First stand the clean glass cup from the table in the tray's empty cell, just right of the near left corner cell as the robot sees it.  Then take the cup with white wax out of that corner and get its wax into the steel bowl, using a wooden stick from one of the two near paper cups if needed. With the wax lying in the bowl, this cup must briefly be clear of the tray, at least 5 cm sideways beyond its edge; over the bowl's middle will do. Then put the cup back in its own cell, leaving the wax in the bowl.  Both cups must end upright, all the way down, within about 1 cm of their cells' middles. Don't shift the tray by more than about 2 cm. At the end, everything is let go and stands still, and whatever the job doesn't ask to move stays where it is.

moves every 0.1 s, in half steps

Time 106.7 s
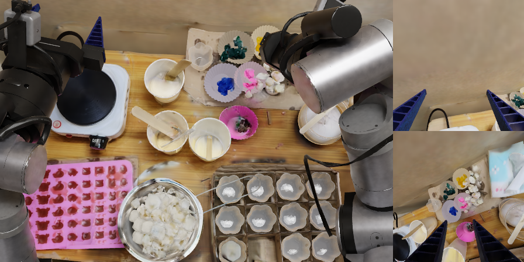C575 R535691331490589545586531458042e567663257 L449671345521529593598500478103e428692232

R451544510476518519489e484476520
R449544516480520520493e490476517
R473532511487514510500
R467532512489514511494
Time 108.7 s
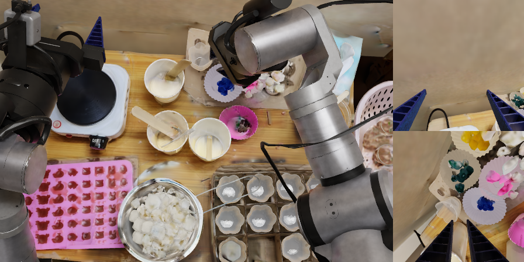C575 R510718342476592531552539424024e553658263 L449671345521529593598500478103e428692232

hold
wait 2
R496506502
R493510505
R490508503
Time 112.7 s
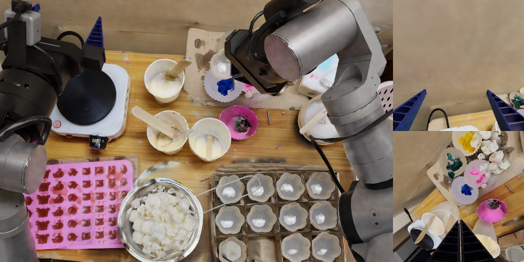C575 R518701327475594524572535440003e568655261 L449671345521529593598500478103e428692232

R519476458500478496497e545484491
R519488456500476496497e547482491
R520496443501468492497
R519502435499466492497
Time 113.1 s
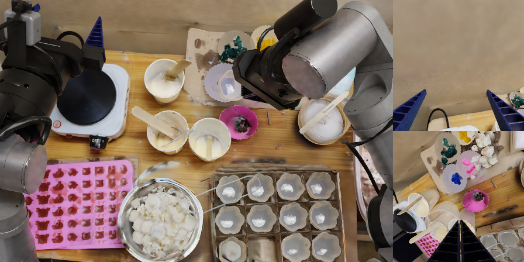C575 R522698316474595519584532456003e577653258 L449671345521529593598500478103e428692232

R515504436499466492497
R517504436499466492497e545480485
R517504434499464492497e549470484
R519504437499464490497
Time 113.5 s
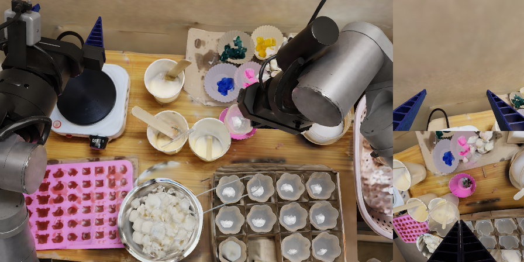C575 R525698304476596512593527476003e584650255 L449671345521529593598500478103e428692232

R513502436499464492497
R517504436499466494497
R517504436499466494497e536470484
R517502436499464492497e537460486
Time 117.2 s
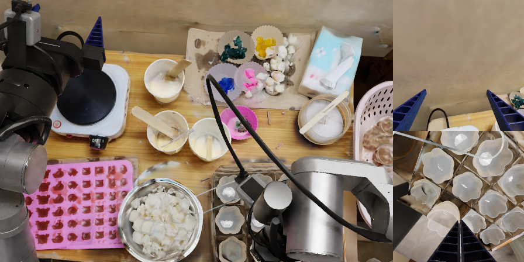C575 R536716253494600493577510563003e599639246 L449671345521529593598500478103e428692232

R498514500e498498502
R502512502
R500512500
R500514500
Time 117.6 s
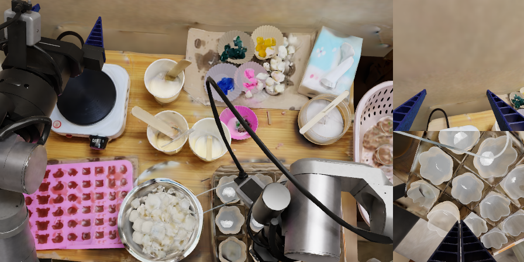C575 R536719253494600493577509563003e599639246 L449671345521529593598500478103e428692232

R498514500
R498514500
R498514500
R500512500
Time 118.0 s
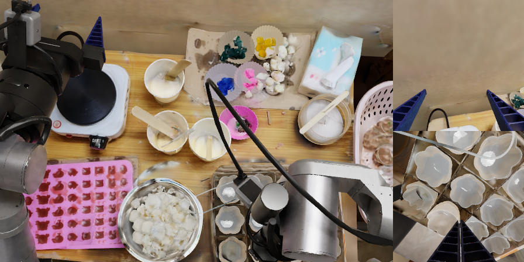C575 R536721253494600493577509563003e599641246 L449671345521529593598500478103e428692232

R500514498
R498516500
R498514498
R498512500
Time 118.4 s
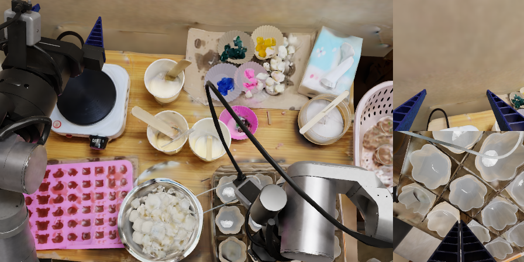C575 R536724253494600493577509563003e599642246 L449671345521529593598500478103e428692232

R500514500
R500512500
R500514498
R498514500
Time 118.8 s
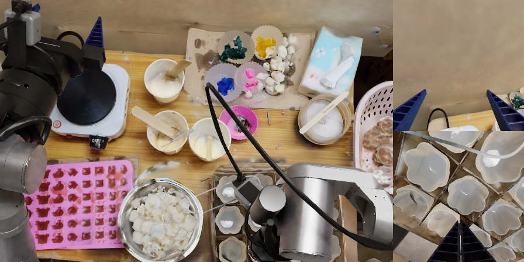C575 R536726253494600493577509563003e599643246 L449671345521529593598500478103e428692232

R498510500
R500500500
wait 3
R496500496500500500514
R493498495500500500511
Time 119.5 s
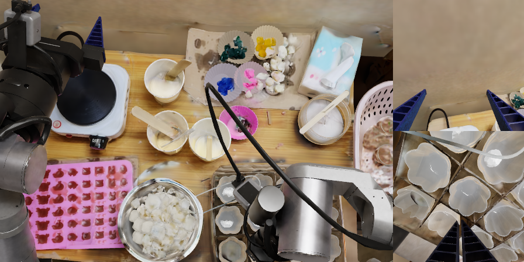C575 R535726253493600493577510563009e598643246 L449671345521529593598500478103e428692232

R494464497500498500507
R498434500
R473448511493492491500
R455476509482486482500
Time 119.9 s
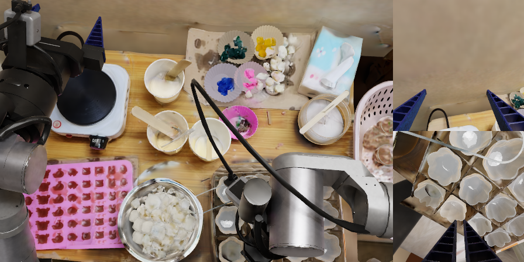C575 R532717252499599486575510565013e593641252 L449671345521529593598500478103e428692232

R465492510486490487500
R475498511491492489500
R472502505486490487500e436484542
R470502505489490489500e436476538
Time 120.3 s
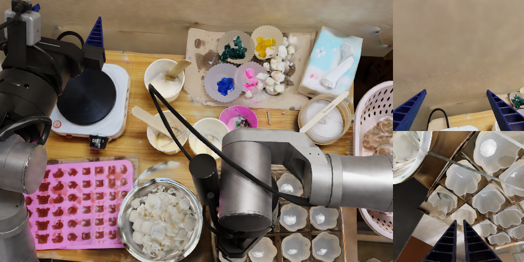C575 R525717253509597477571510570013e578641261 L449671345521529593598500478103e428692232

R481502510493494489500
R482504504493496493500
R486506504493496495500
R490508503495496494500e467478514
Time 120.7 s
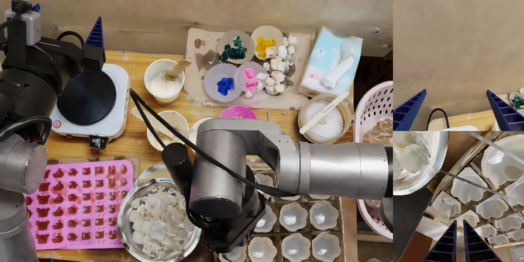C575 R522718253514595472569511572013e570640265 L449671345521529593598500478103e428692232

R490508503495496494500e468470516
R491506507495496494500
R491506505
R496504502
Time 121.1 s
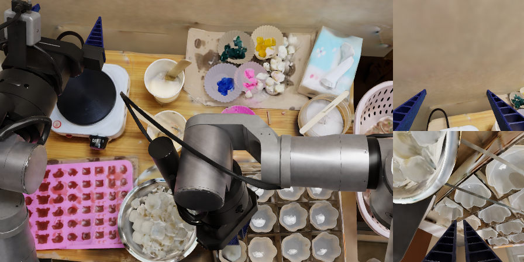C575 R520719254517594470568511572013e565637267 L449671345521529593598500478103e428692232

Re492490503
Re492490503
hold
hold
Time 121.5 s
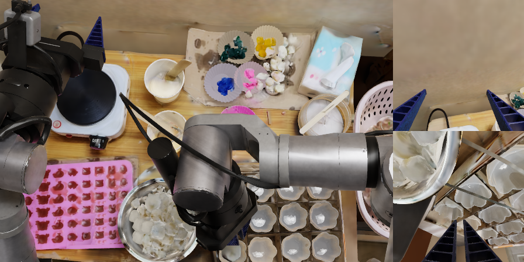C575 R520719254518594470568511573013e564636267 L449671345521529593598500478103e428692232

hold
R502506500
R504512500500498498500
R504512496
R502512496
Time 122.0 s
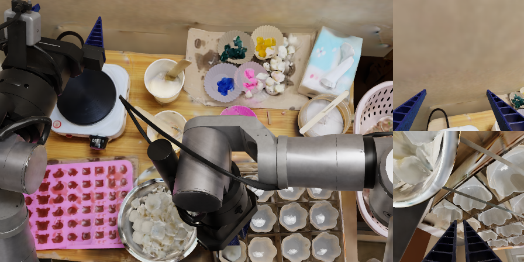C575 R520721254518594470567510573013e564637267 L449671345521529593598500478103e428692232

R504514496e498490502
R503512494e498488502
R504510496
R501512494
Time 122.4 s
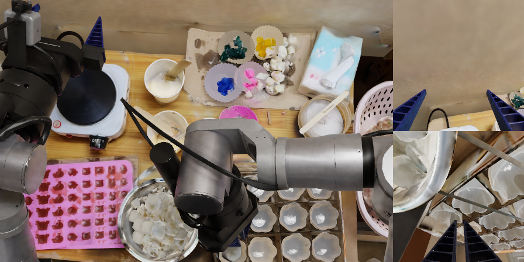C575 R521723253519594470568510573013e563636268 L449671345521529593598500478103e428692232

R499510492
R499510490
R499512490
R499510492
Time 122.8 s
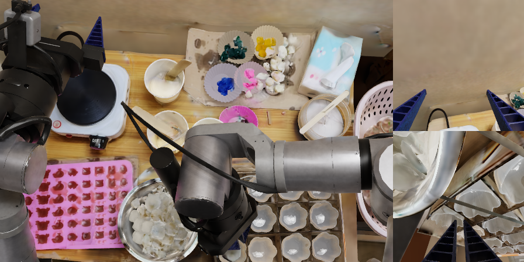C575 R521725252518594470567510573013e563637267 L449671345521529593598500478103e428692232

R500506496
hold
hold
hold
R504502502500500500486
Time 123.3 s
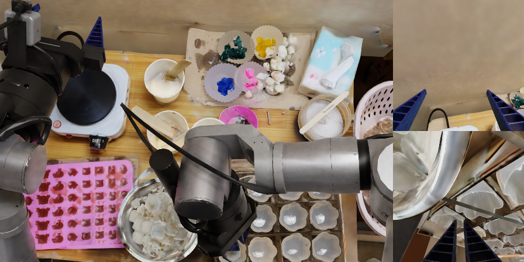C575 R521726252519594470567510573008e563638267 L449671345521529593598500478103e428692232

R509502507500500500486
R504500504
hold
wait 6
R502476504
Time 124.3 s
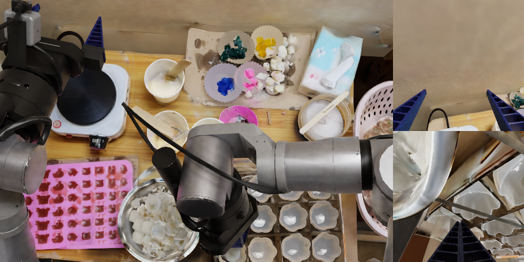C575 R521725252518593469567511573003e564637267 L449671345521529593598500478103e428692232

R503452506
R500428504
R498418502
R491402507504496504498
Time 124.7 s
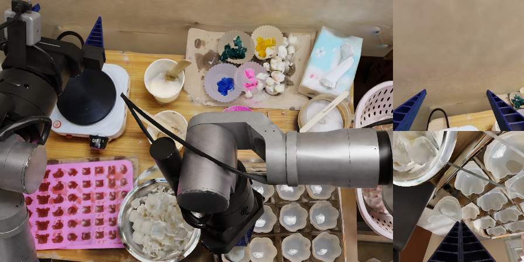C575 R522711252519593470567510573003e566629268 L449671345521529593598500478103e428692232

R483392510507494507498
R460428523514488517498
R443466533521482522498e490456499
R462486518512488515498e490466499
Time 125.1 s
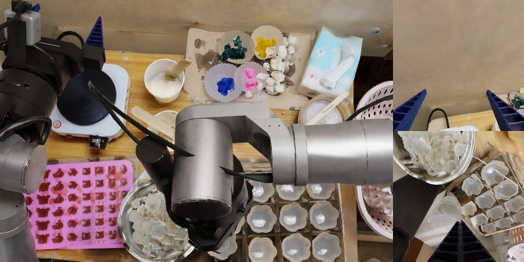C575 R514699257510598480560510579003e565620267 L449671345521529593598500478103e428692232

R462492520514486515498
R447498528518482520498
R460496517512488515498
R460496517512488515498
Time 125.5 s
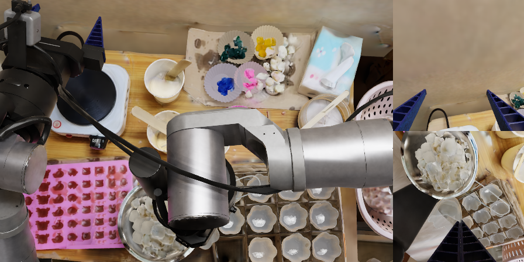C575 R505699262500600491551508586003e564618267 L449671345521529593598500478103e428692232

R443496529519482522498
R459496515512488515498
R461496515512488515498
R443496527519482522498
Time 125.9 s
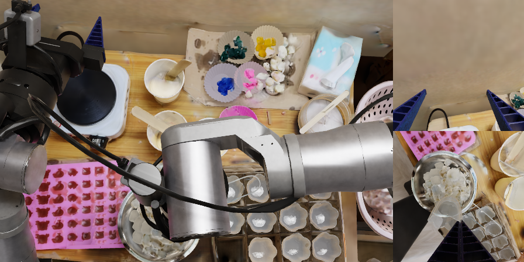C575 R495698268487599502541503591003e564618267 L449671345521529593598500478103e428692232

R461496515512486515498e502518502
R467498512510488515498e506522501
R458498519514486520498
R465498514512488517498
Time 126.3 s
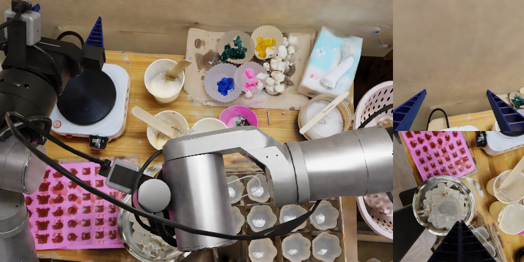C575 R488698272476597510533499594003e565621268 L449671345521529593598500478103e428692232

R471498509510490517498
R471498511512490521498
R477498509510490519498
R482500504513488523498
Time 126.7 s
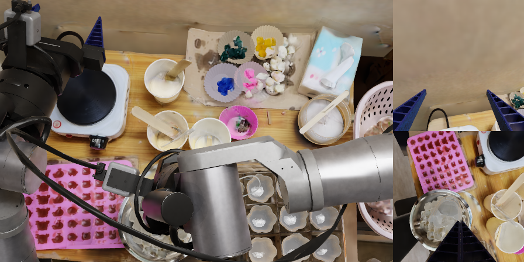C575 R482698275460590517525494596003e571625266 L449671345521529593598500478103e428692232

R486500504515488528498
R495502494506494517498
R499502492506494519498
R496500498514490531498
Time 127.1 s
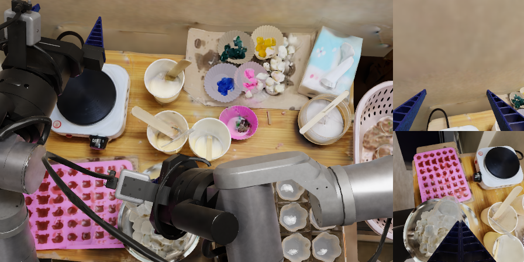C575 R480698276443579522521489597003e581630261 L449671345521529593598500478103e428692232

R503506492514490533498
R501504492512490533498
R499504492512490533498
R500504496514492533498e555556435
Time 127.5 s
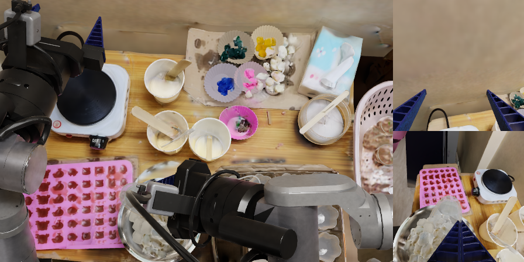C575 R479698276424560524517482597003e595640250 L449671345521529593598500478103e428692232

R501506492512492533498e547552436
R502504498512492535498
R502506502514492533498
R504508502512492531498
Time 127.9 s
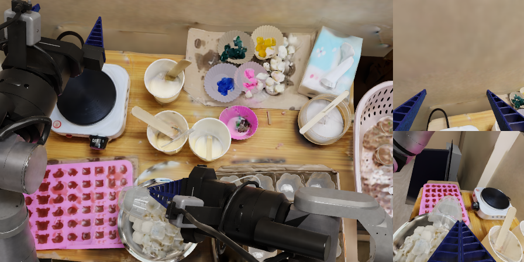C575 R478698274409535523515475596003e602649239 L449671345521529593598500478103e428692232

R504506502512492533498
R504508504514494533498
R502508502514492533498
R500506502514492533498
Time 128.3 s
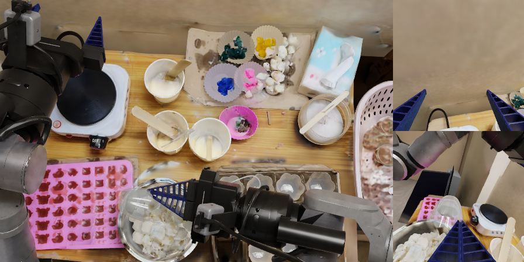C575 R478698274402508519515468594003e601656235 L449671345521529593598500478103e428692232

R503508506511494527498
R502506504509494523498
R503504506505498511498
R500504504
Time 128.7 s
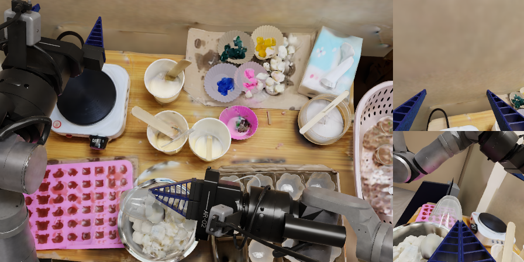C575 R479699274401495515516465592003e598662235 L449671345521529593598500478103e428692232

hold
R498496504
R500496504
R500496504
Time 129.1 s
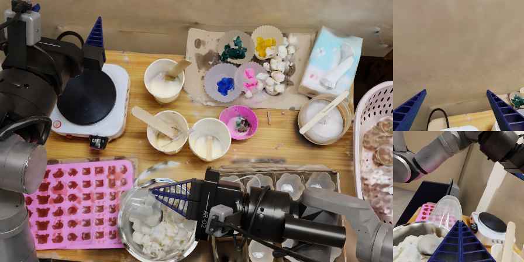C575 R479699274401495516516466592003e598662235 L449671345521529593598500478103e428692232

R500496504
R500498502
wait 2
R500500502495502491498
R500500502492506479498
R498492498489508473498
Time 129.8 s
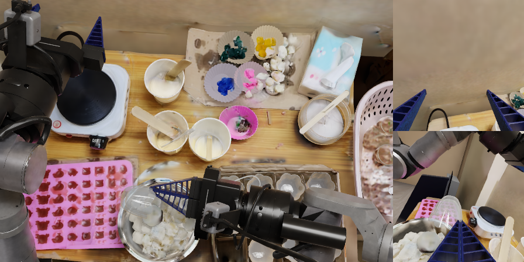C575 R479700275402507519516468593003e600658235 L449671345521529593598500478103e428692232

R498490496486508469498
R498490496486508467498
R498492496486508467498
R498492496484508470498
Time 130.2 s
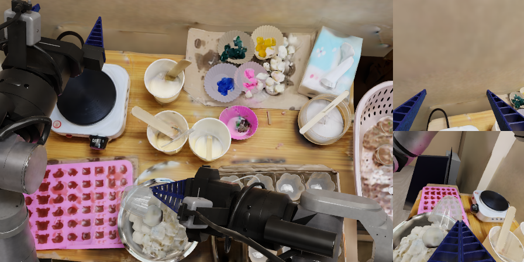C575 R479700275409533524516476596003e602651238 L449671345521529593598500478103e428692232

R500490498486508469498
R500490498488508467498
R496490496486506467498
R496490498486506469498
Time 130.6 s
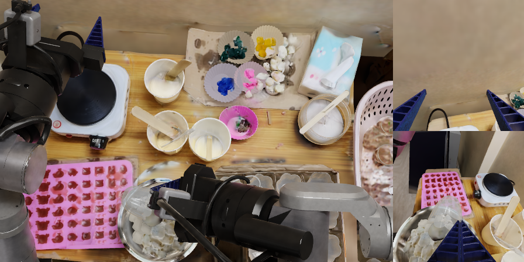C575 R480699275422558524518483597003e597643247 L449671345521529593598500478103e428692232

R498492502488508467498
R498494500488508467498
R498492502488508467498
R501494506488508467498
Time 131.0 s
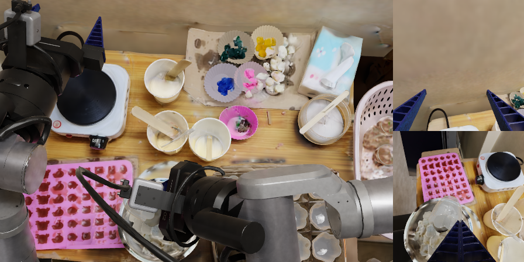C575 R481699274441578521520490597003e584635259 L449671345521529593598500478103e428692232

R499492508488508467498
R505494506486512467498
R510494503486512469498
R522496495484514470498
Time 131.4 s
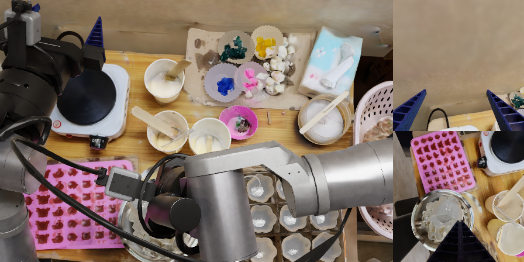C575 R483698273463592514526495596003e570627266 L449671345521529593598500478103e428692232

R531496490483516472498
R542498483481516474498
R552498478481518474498
R557500473481520474498
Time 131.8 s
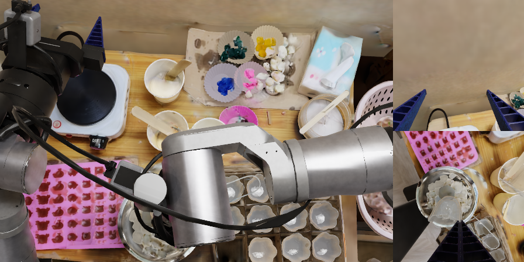C575 R493698268483598503538503593003e565623268 L449671345521529593598500478103e428692232

R561500471479520474498e496506500
R565502468479520474498e500508500
R561502469479522476498
R563502469479522474498
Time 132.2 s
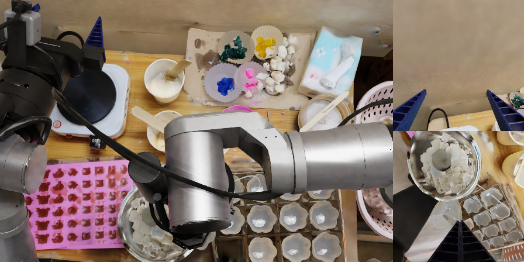C575 R506698260501599489552509585003e565623268 L449671345521529593598500478103e428692232

R565502470479520474498
R565506470479520476498
R565512468479522476498e510490497
R538510482488512485498e502480498
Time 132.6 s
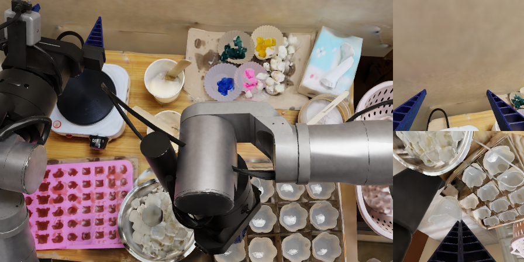C575 R519699254515595473564511576002e567623267 L449671345521529593598500478103e428692232

R518528498497506492498
R512544497497504494498
R513546490495504494498
R507534493496504496498
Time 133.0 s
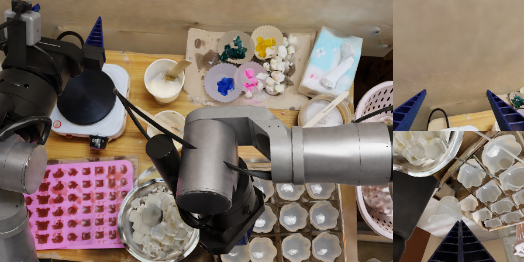C575 R521706253518594471567510574002e566625268 L449671345521529593598500478103e428692232

R504528498e494502501
R502526500e494496501
R502520502
R500518502
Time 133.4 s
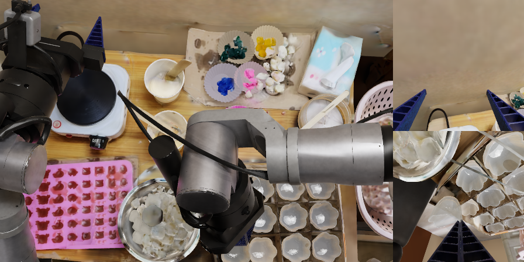C575 R521710253518594470567510573002e565625268 L449671345521529593598500478103e428692232

R500518500
R502518500
R500516500
R500514500
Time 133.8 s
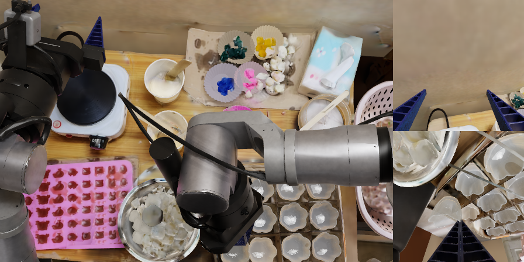C575 R521713253518594470567510573002e565627268 L449671345521529593598500478103e428692232

R500508500
R500504500
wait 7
R500508500
R500512498
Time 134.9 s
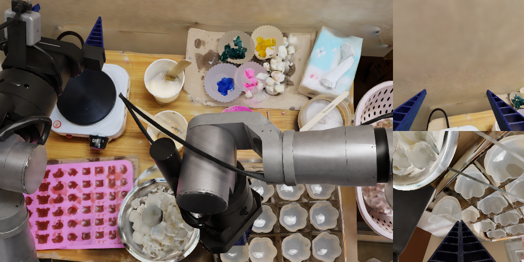C575 R521715253518594470567510573002e564628268 L449671345521529593598500478103e428692232

R502510498
R502512498
R500514498
R500510498
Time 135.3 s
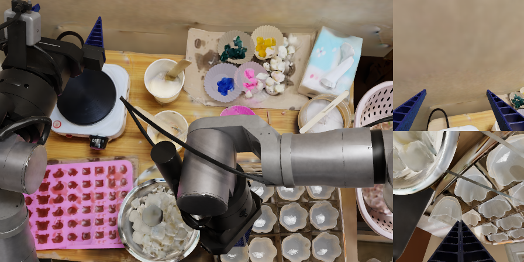C575 R521717252518594470567511573002e564629268 L449671345521529593598500478103e428692232

R500510500
R500514500
R500512500
R500510500
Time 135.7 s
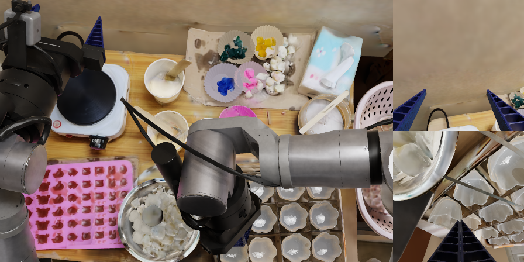C575 R521720252518594470567510573002e564631268 L449671345521529593598500478103e428692232

R500512500
R502512498
R502512500
R500512500
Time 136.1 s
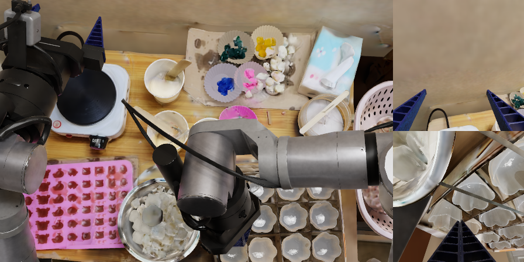C575 R522722252518594470567510573002e564632268 L449671345521529593598500478103e428692232

R500510500
R500512500
R500514500
R500510498
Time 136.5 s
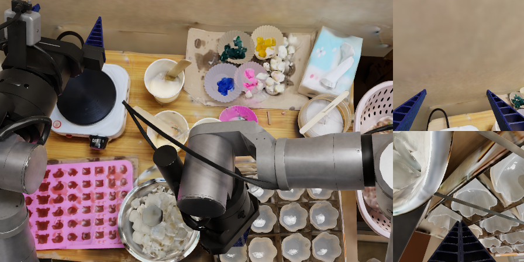C575 R521725252518594470567510573002e563634268 L449671345521529593598500478103e428692232

R500508498
R500512498
R500508498
R500500500
hold
R500498500
hold
R498498496500500500514
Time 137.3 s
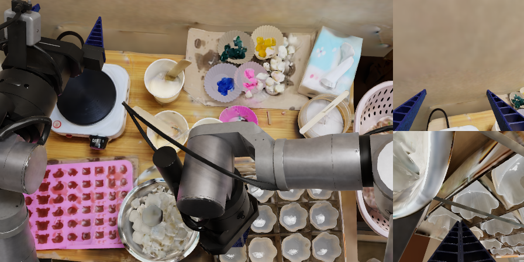C575 R521726252518594470568510573004e563634268 L449671345521529593598500478103e428692232

R493496493500500500512
R496484500500500500508
R501472512
R509444511506498503509
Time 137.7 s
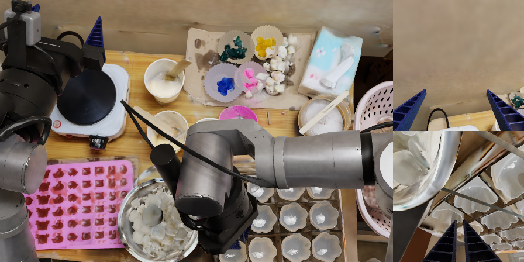C575 R521721252518594470568510573015e564631268 L449671345521529593598500478103e428692232

R515422506511496507509
R530426503518492514527
R545440503526490519524
R544452499524490517527
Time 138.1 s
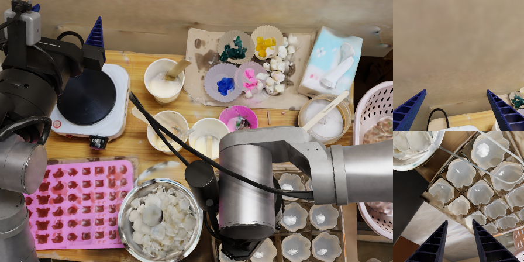C575 R528708254509598485563506577047e578620263 L449671345521529593598500478103e428692232

R536460498520492516516e579474453
R518478500511496509508e545492471
R506494495
hold
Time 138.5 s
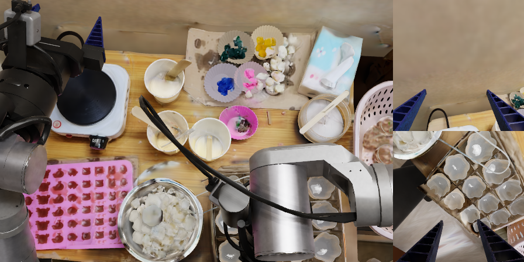C575 R532704253504600491561505579058e587617257 L449671345521529593598500478103e428692232

hold
hold
hold
hold
